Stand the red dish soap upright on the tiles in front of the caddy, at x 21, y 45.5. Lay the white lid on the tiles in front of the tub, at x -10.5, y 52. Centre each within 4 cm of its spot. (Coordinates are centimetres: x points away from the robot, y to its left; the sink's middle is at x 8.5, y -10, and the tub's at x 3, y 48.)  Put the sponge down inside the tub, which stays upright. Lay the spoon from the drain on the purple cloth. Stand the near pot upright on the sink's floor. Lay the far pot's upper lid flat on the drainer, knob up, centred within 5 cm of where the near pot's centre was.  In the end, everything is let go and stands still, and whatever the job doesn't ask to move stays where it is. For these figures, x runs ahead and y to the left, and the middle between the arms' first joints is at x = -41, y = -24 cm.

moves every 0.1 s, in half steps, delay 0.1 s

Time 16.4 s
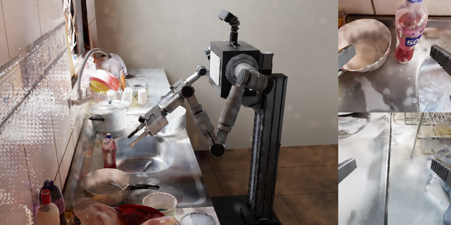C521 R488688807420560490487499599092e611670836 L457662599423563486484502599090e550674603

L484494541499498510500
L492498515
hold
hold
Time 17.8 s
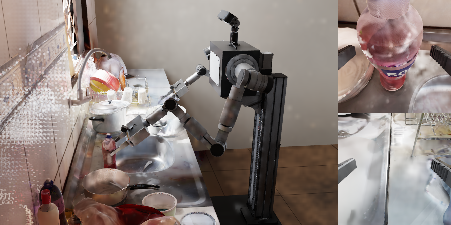C521 R488688807420560490487499599092e611670836 L435675603420558484481500598090e551676609

L484510496
L496502500
hold
hold
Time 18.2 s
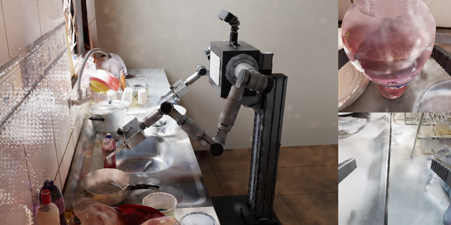C521 R488688807420560490487499599092e611670836 L432677602420558484481500598090e550675609

L500500500500500500460
L500500500500500500460
L500500500500500500460
L500500500500500500460
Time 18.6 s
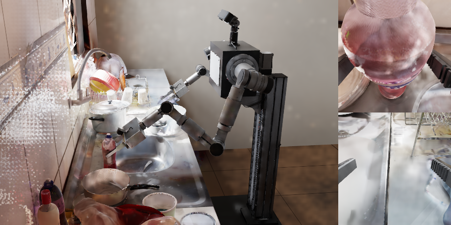C521 R488688807420560490487499599092e611670836 L432677602420558484481500598064e550675609

L500500500500500500460
L500500500500500500460
L500502500500500498460
L500482500
